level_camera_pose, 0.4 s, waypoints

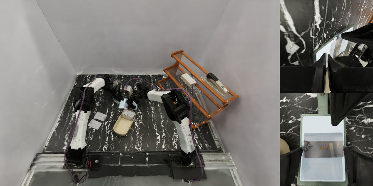R -75 784 522, -80 59 12, 15 0 99, 89. L -136 793 562, 77 64 -1, 64 -77 0, 0. Camera 812, 1 79 62, 100 -1 0
R481696380420559512515500599089 L466698390577564499564423500000

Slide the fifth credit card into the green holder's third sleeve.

R481697381420559513516500599089 L466699390576565499565424500000
